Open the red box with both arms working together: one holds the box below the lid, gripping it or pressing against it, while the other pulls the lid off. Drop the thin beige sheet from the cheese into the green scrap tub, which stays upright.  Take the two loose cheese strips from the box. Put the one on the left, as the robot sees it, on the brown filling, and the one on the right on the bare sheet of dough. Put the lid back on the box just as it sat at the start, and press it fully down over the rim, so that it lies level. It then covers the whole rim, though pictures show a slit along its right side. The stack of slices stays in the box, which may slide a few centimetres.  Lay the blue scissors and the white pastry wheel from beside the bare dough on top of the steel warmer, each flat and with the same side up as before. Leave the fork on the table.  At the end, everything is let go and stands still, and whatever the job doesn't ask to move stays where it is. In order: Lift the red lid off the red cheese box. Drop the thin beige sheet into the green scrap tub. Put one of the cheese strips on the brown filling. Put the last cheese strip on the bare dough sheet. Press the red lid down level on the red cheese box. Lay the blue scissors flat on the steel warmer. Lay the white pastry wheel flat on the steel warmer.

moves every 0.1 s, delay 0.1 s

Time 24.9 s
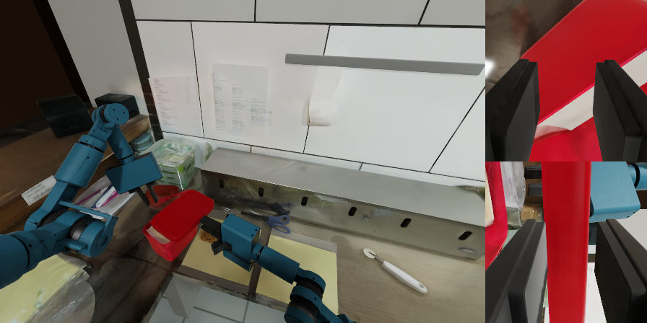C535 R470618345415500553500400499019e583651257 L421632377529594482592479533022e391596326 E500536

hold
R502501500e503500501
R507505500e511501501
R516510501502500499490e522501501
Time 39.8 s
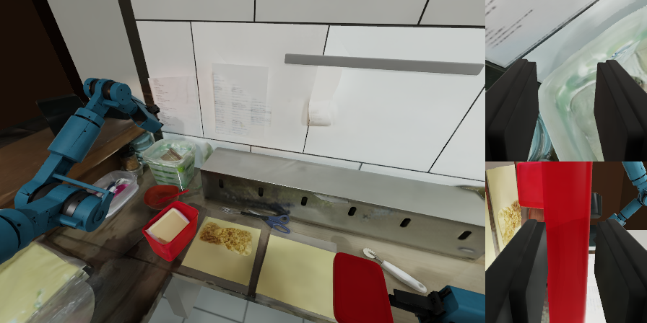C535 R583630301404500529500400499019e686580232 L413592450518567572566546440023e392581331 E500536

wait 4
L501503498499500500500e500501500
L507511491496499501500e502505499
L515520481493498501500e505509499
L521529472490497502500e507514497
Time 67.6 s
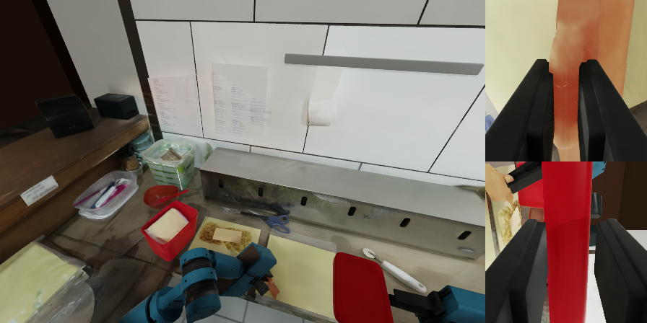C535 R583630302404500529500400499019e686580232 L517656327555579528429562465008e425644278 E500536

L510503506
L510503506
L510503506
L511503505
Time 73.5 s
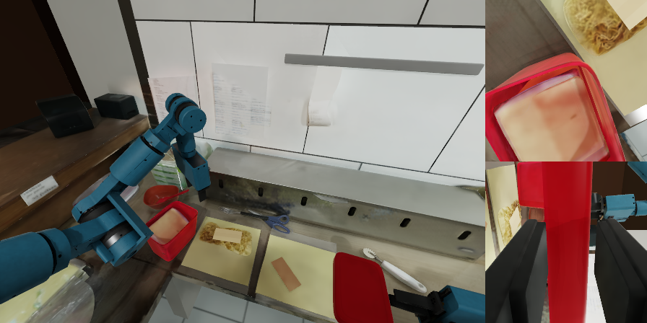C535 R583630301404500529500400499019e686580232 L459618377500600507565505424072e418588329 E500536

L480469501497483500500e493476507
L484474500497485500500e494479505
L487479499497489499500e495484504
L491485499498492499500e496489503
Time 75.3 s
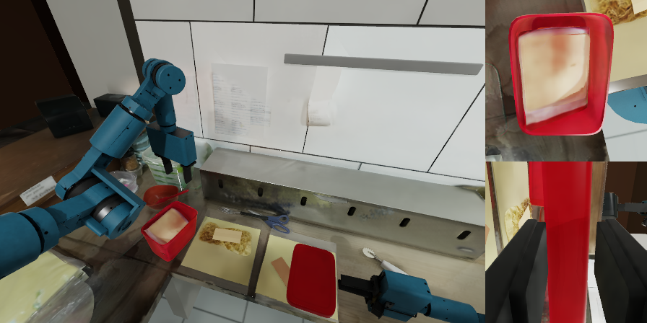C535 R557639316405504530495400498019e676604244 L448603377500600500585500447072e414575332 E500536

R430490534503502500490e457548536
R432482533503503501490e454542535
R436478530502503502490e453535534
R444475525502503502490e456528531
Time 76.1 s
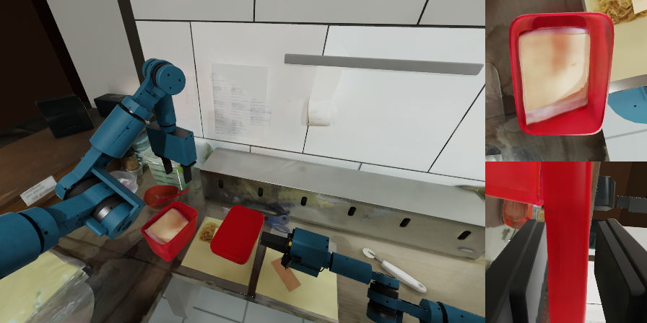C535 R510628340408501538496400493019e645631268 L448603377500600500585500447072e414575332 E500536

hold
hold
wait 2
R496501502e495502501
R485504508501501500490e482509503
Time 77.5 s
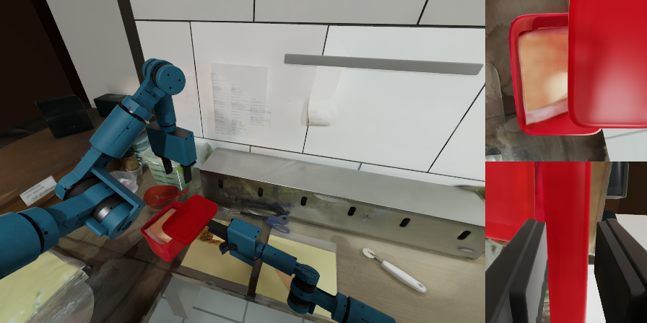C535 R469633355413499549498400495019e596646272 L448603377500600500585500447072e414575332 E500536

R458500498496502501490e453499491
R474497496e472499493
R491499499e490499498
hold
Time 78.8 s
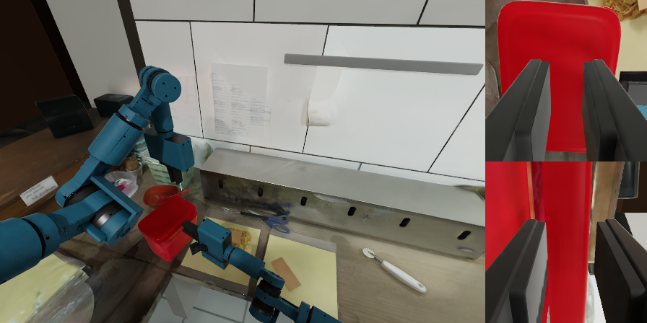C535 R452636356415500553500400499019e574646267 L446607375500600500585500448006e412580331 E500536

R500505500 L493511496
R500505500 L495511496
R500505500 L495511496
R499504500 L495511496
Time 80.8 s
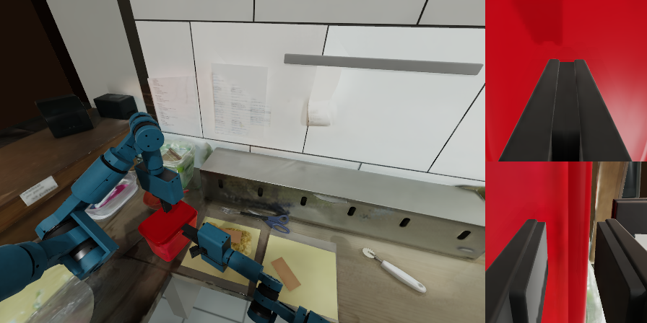C535 R451639356415499553501400499019e571647264 L437631368500600500585500448000e395600326 E500536

L498512498
L500512499
L500510500
L500508500
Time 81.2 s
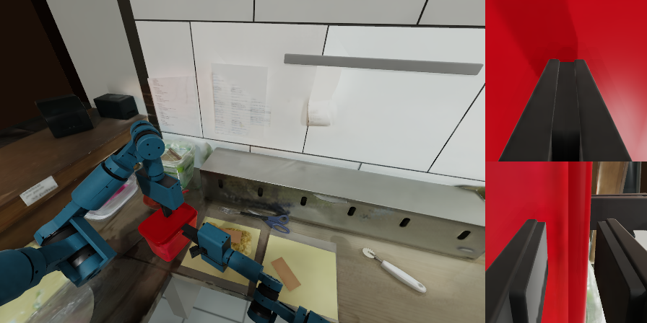C535 R451639356415499553501400499019e571647264 L436636367500600501585500448000e394603324 E500536

L500506499
L500504500
L500504500
L500503499
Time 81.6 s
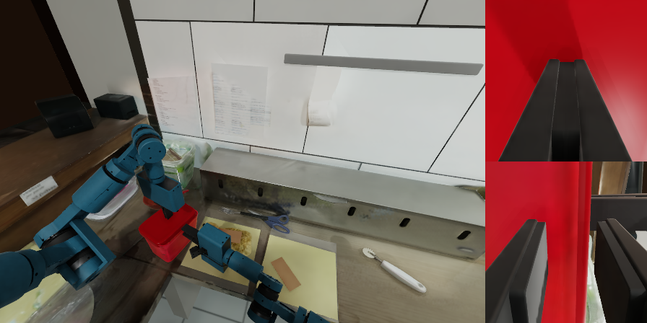C535 R451640356415499553501400499019e571647264 L437638367500600501585500448000e393605323 E500536

R500499500500500500518 L500502499
R500497500500500500518
R500498500500500500509
hold
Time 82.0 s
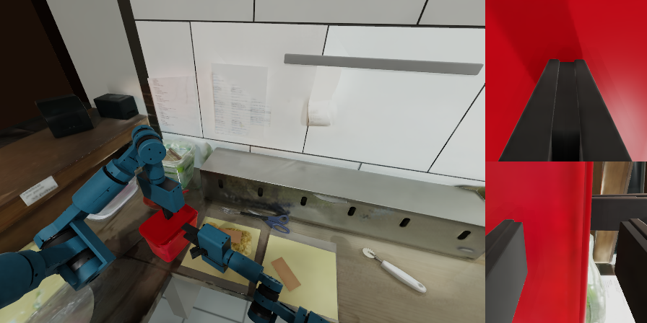C535 R451641356415500553500400500036e572647264 L437638367500600501585500448000e393605323 E500536

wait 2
R503500498
R507499496
R509499495
R510499495
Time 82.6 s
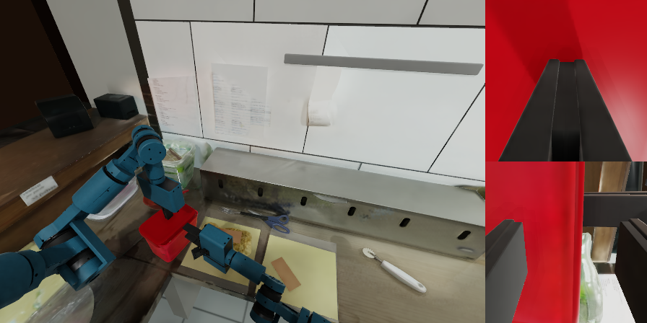C535 R453640355415500553500400499036e574647263 L437638367500600501585500448000e393605323 E500536

R506500497
R505498497 L499499500
R506495496 L500498500
R505496497 L500498500
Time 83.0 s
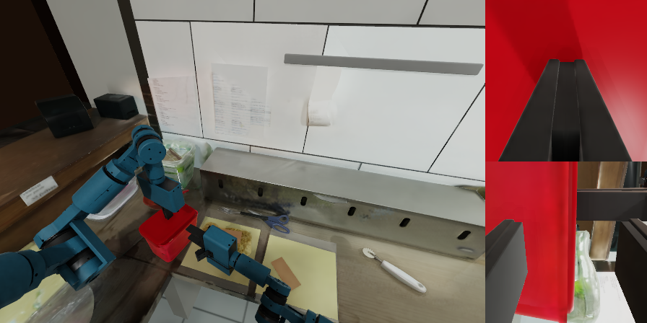C535 R456639353415500553500400499036e577648263 L437638367500600501585500448000e393605323 E500536

R505494497 L500494500
R507491496 L500490500
R507489497 L500488500
R505488497 L500487500
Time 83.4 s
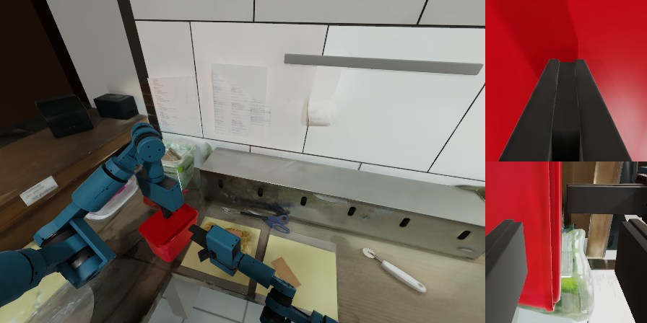C535 R459636351415500553500400499036e581649263 L436636367499600500585501448000e394604324 E500536

R504488497 L500487500
R504488498 L501487500
R502493499 L501492501
R501498500 L500498501
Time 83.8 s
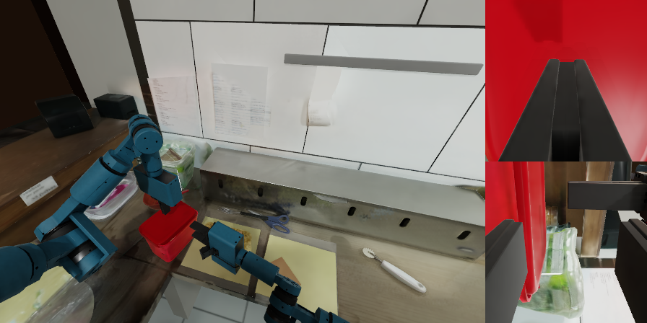C535 R460631350415500553500400499036e584648265 L436631367499600500585501448000e394601325 E500536

hold
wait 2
R502500503499501500500e500500501
R508500511496504500500e501499502
R517502522493506500500e502499503
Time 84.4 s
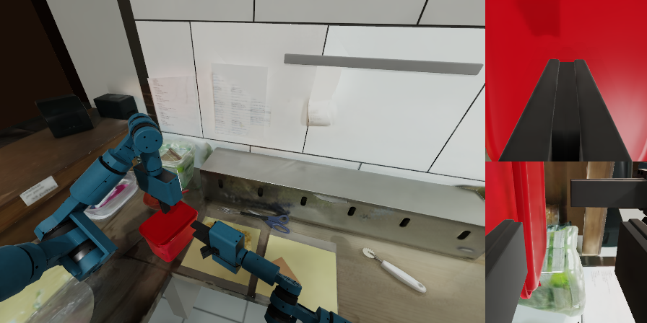C535 R461632351416501555500400501036e585648266 L436631367499600500585501448000e395601325 E500536

R526504531491509501500e502499504
R534505538488512502500e503499505
R541508542485513502500e503498506
R547510542482514502500e504498507
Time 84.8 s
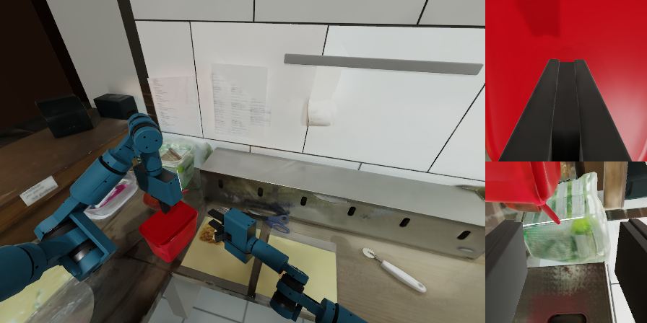C535 R474634366426510566503402518036e586648268 L436631367499600500585501448000e395601325 E500536

R551512539481515503500e505498508
R554514535479515504500e505498508
R556516529478515505500e505497508
R555516521477514506500e506497508
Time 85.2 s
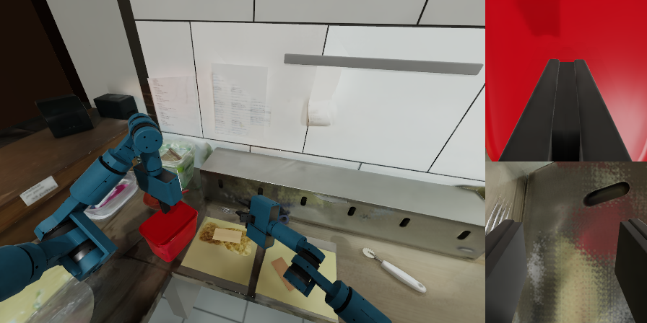C535 R498641382442530576515413546036e588647271 L436631367499600500585501448000e395601325 E500536

R553518513476513506500e505497509
R550516505477512506500e505497508
R545514498477511506500e505497508
R540512492478509507500e505497508
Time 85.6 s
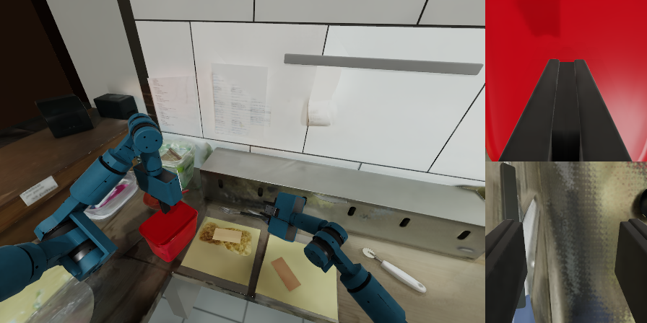C535 R521650386453553571534437570036e590646274 L436631367499600500585501448000e395601325 E500536

R535509486479507507500e505497507
R530507482480506506500e504497507
R526504480483504505500e504497506
R522502479485503505500e504498505
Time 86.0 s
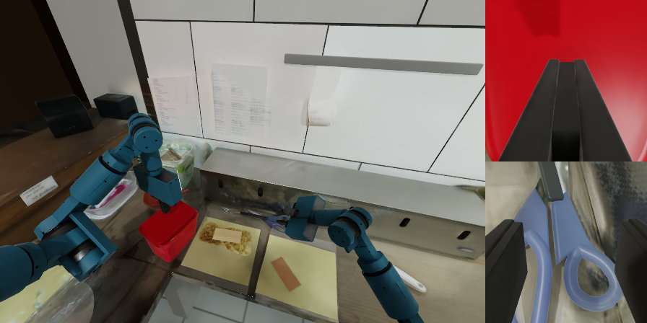C535 R535654378453569555547466582036e592644277 L436631367499600500585501448000e395601325 E500536

R518500480486502504500e503498506
R514498482489501503500e502498505
R511498486492501503500e502499503
R508499489494501502500e501499502
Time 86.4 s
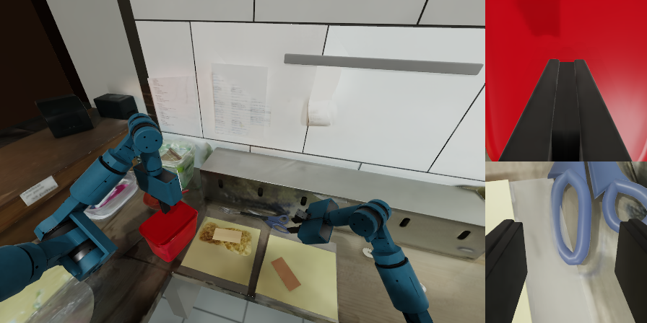C535 R543655369450576542551486585036e593644279 L436631367499600500585501448000e395601325 E500536

R505499494496500501500e500499502
R501499498e500499501
hold
hold
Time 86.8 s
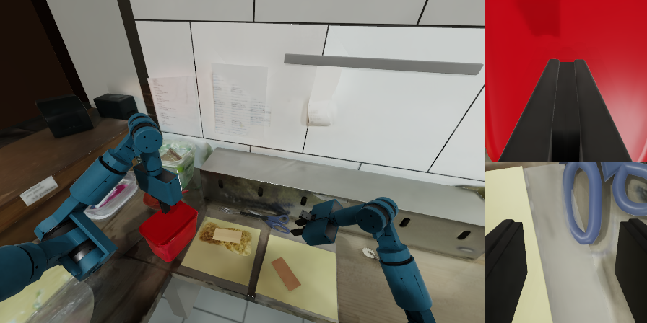C535 R544654367449577539551491585036e594643280 L436631367499600500585501448000e395600326 E500536

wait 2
R498504503 L503495501500500500514
R496508506 L505490503500500500508
R496509507500499500500 L505489504500500500505
R496509507500498500500 L504489504
R496509507 L504488505500500500508
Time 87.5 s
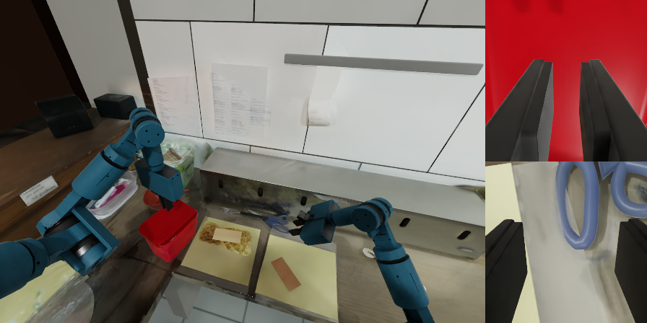C535 R544658370449577539551491586036e594643280 L438627368500600500585501448011e397597327 E500536

R496509506500499500500e494500500 L505489505500500500507
R496509506e494500501 L505489504500500500508
R496509507500499500500 L505488504500500500506
R496509506500498500495 L504489504501500500508
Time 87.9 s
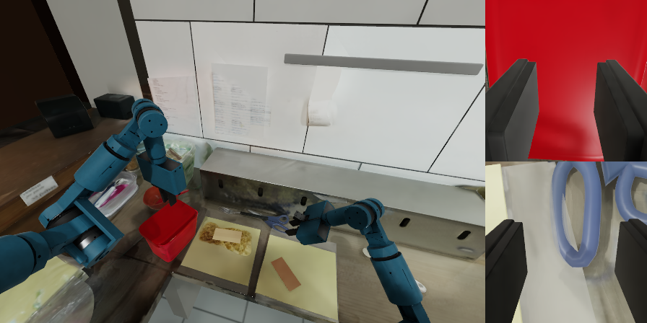C535 R541662372448577537549491587036e592643281 L440622370499600500585500448023e399593329 E500536

R496508505500499500495 L504489504501500500506
R496508504 L505489504500500500508
R495508502 L505488504500500500506
R497506501 L505488504500500500508
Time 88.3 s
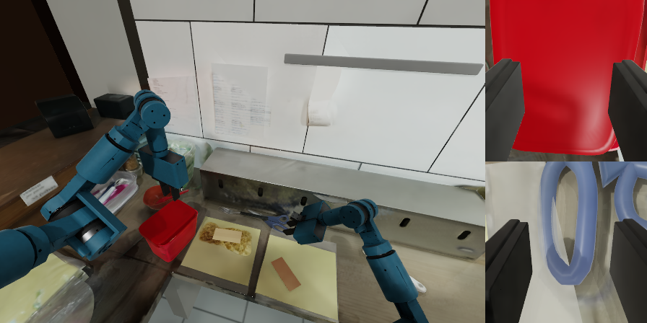C535 R540665375447576537548491587031e592643281 L442618372499600501586501448035e401588330 E500536

R498503501 L505489504500500500506
R499501501500500500468e506499501 L504489504500500500508
R500500500500500500468e508499501 L504488504500500500507
R501501500500500500478 L505488504500500500508
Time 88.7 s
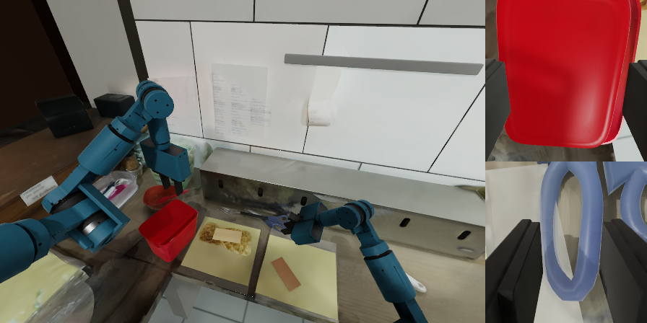C535 R538666375447576537548491587023e592643281 L443613373499600500586501448047e403584331 E500536

R500500500500500500478 L505489504500500500506
R501500500500500500478 L505489505500500500508
L505489505500500500506
R505500498 L504489504500500500508
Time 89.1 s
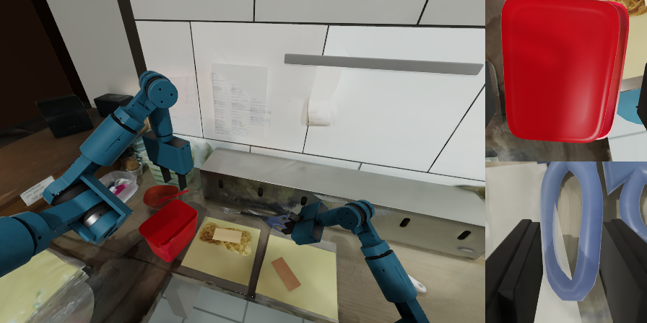C535 R538666375447576537548491587023e593643281 L446608375499600500586501448059e406578333 E500536

R510500496 L504488504500501500507
R513500496 L505488504501501500508
R513500496 L505489504501500500506
R513500496 L503494502
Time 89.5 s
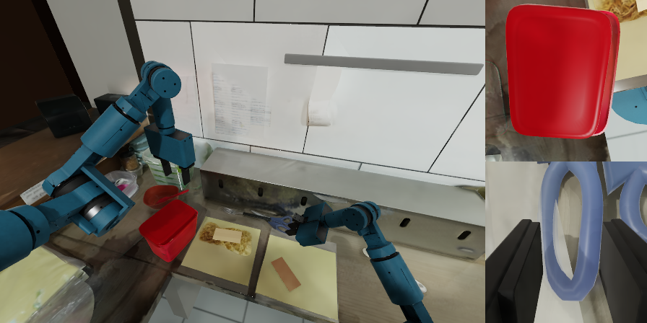C535 R542666374447576537548491587023e595643280 L447603377499600501585501448071e408573333 E500536

R512500496 L501498500
R512500496
R513500496
R513501496
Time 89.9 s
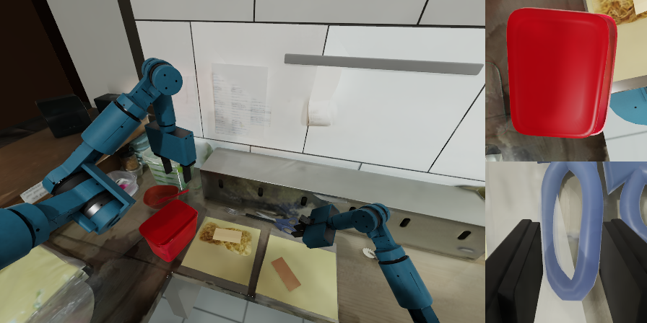C535 R548666372447576537548491587023e598644278 L448602377499600501585501448072e408572333 E500536

R513501496
R513500496
R512500497
R507500498
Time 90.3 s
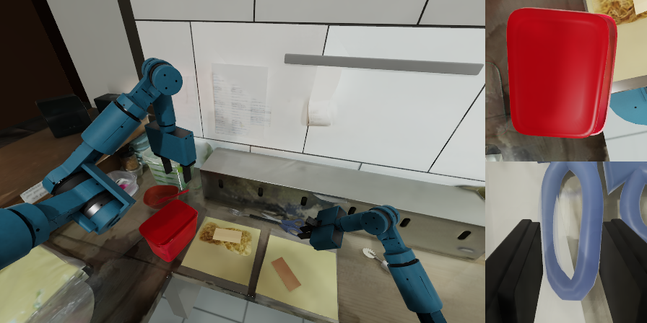C535 R553666370447576537548491587023e602645277 L448602377499600501585501448072e408572333 E500536

R505498497
R506496496
R505496497
R504496497
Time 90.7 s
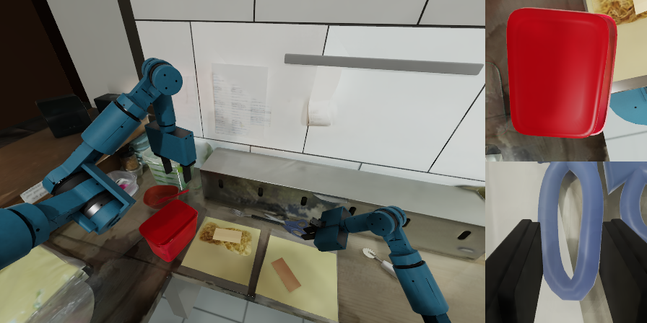C535 R556665369447576537548491587023e603645276 L448602377499600501585501448072e408572333 E500536

R503495496
R502495496
R502496497
R502495498
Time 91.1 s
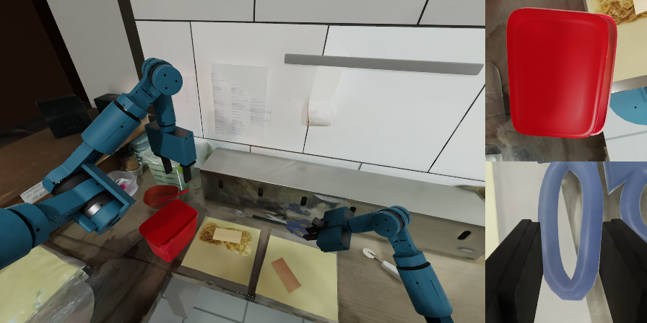C535 R557663367447576537548491587023e604645276 L448602377499600501585501448072e408572333 E500536

R501495498
R500496498
R501496498
R501496499
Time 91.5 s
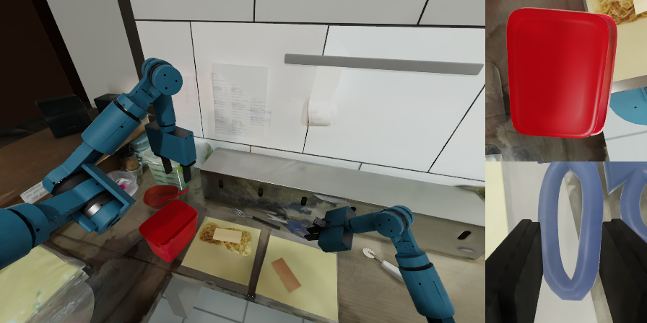C535 R557662366447576537548491587023e604645276 L448602377499600501585501448072e408572333 E500536

R500497499e495500501
R500498499e494501500
R499497499
R500497499
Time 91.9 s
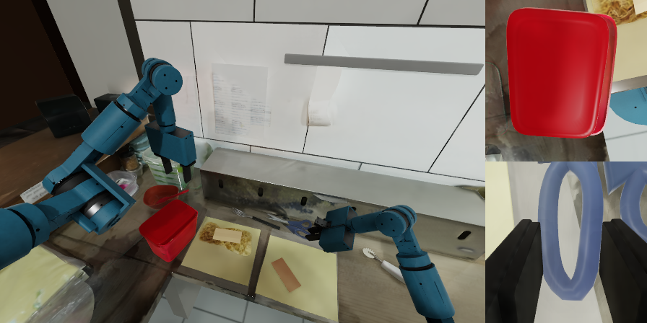C535 R557661365447576537548492587023e604645276 L448602377499600501585501448072e408572333 E500536

R500498500
R500498500
R500497499
R500497499
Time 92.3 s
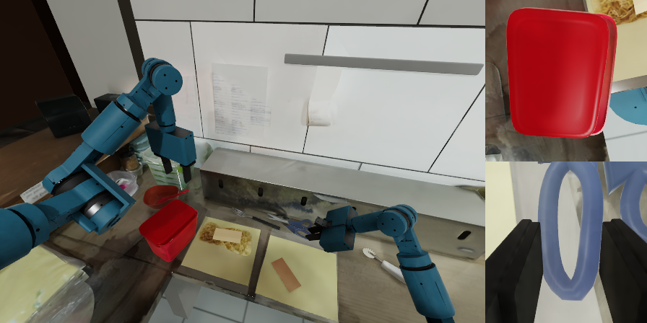C535 R557660365447576537548491587023e604645276 L448602377499600501585501448072e408572333 E500536

R500497499
R500498499
R500498500e494500501
R500497500e493500501
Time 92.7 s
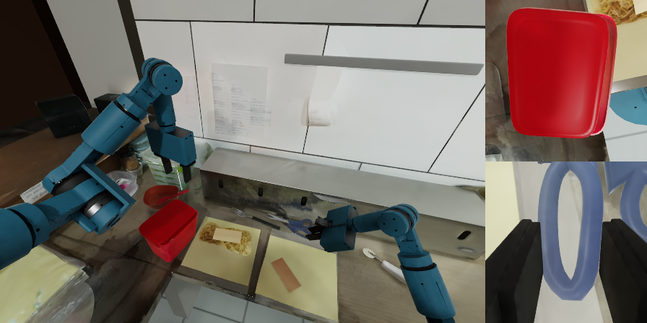C535 R558659364447577537548491587023e603645276 L448602377499600501585501448072e408572333 E500536

R499497499
hold
hold
hold
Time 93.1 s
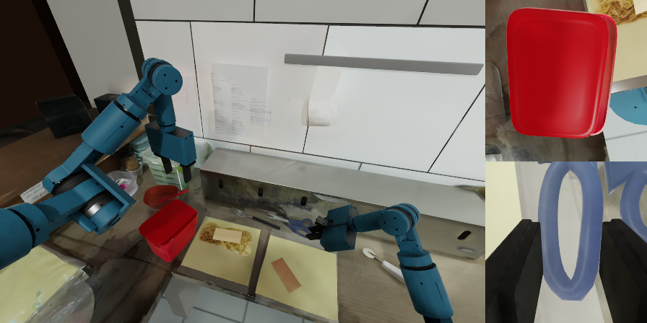C535 R557658364447576537548492587023e601645277 L448602377499600501585501448072e409572333 E500536

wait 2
R499490501e498497506
R495467501e491490521
R492442500e484481535
R492429498500501501490e479473543
R495428495501502501490e478470543
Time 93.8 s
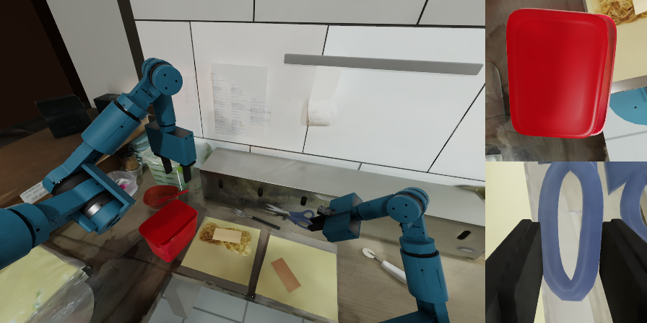C535 R556641363448577536549492587023e597639287 L448602377499600501585501448072e408572333 E500536

R497441493502502500490e481472535
R499463495e488481522
R499485498e495492508
R500497500
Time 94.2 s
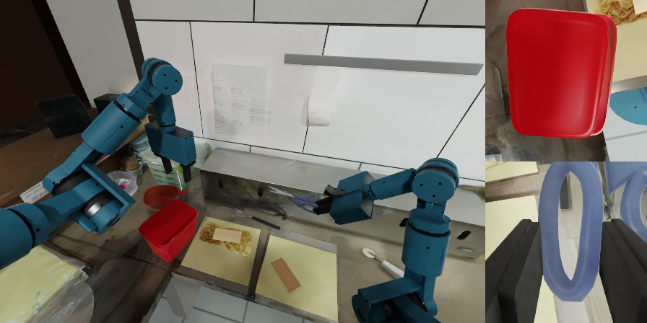C535 R555621361449577538551491586023e591630299 L448602377499600501585501448072e408572333 E500536

hold
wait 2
R500499505e503498502
R499497518501500499490e511493508
R500496534e520486514
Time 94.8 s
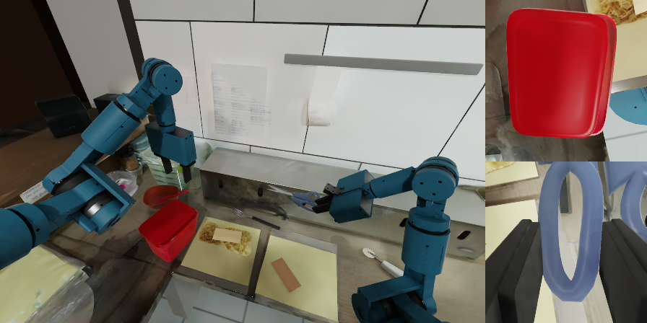C535 R554620363448576539550491586023e592628301 L448602377499600501585501448072e409572333 E500536

R504496546500502499490e527480518
R511497553500505499490e531476520
R517498553500506499490e531474518
R521499549499507500490e528475515
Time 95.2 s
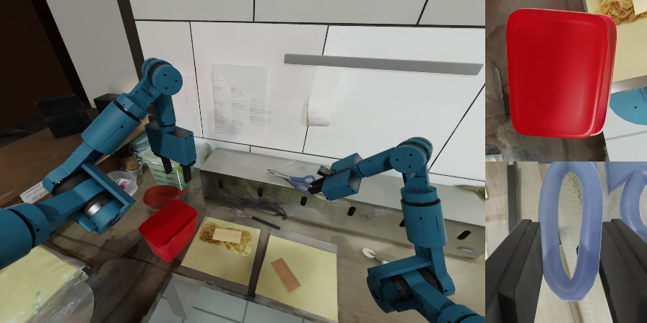C535 R557618383450576541554490584023e603620307 L448602377499600501585501448072e408572333 E500536

R521499539499507500490e523479511
R515499523500504500490e514487506
R507499508e505495502
R502500501
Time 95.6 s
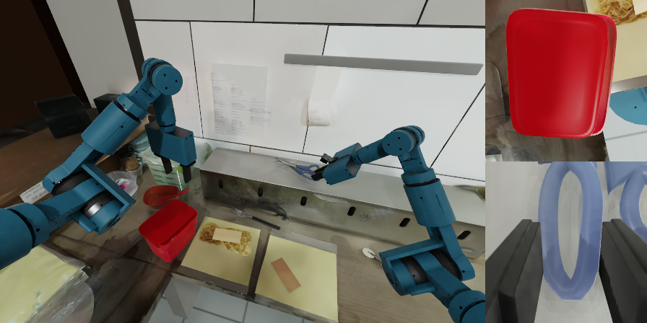C535 R564618397453576544560491579023e611613311 L448602377499600501585501448072e409572333 E500536

hold
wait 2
R500504500
R500508500
R500509500e484509497
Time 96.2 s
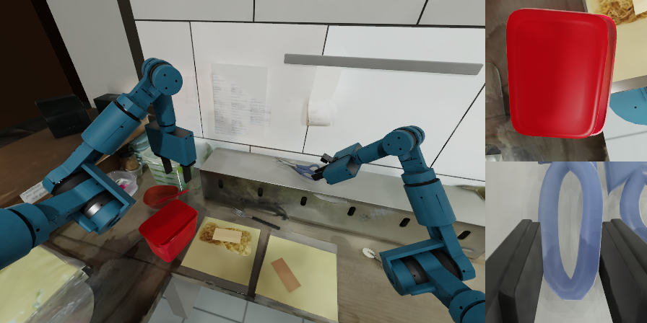C535 R564619397453576545560491579023e611613311 L448602377499600501585501448072e409572333 E500536

R500509500e479510497
R497507500
R498506500
R500503500500500500514
